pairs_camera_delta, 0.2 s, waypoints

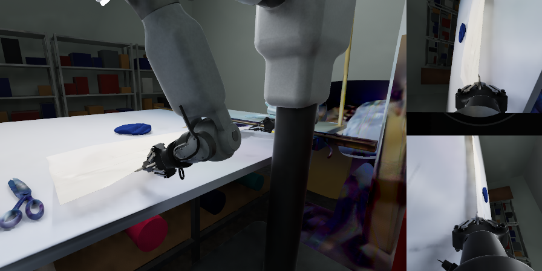R 265 -38 1199, -93 20 31, -21 -98 -3, 9. L -174 94 620, -69 28 67, 42 90 5, 9. Camera 297, 0 -97 -24

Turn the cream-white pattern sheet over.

R: position x=+7 y=+3 z=-4 rotation rx=-2.2 ry=+0.6 rz=-2.6 grip=-9 | L: position x=+6 y=+10 z=-7 rotation rx=+0.0 ry=+0.2 rz=-1.3 grip=-9
